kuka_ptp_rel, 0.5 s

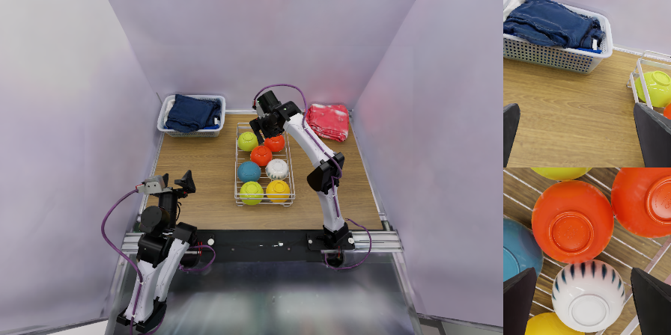R joints 34 127 138 -71 3 1, 419 -29 203, 42 24 -87, 52 -85 2, 72. L joints -18 0 32 -24 -21 -12, 182 305 297, 99 6 12, 3 -97 25, 85. Camera -165 49 952, 49 -1 -87, -1 -100 1

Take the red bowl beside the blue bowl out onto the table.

R: PTP_REL {A1 0.35, A2 6.88, A3 7.33, A4 -2.63, A5 -0.55, A6 -0.20}
R: GRIP(70.5)
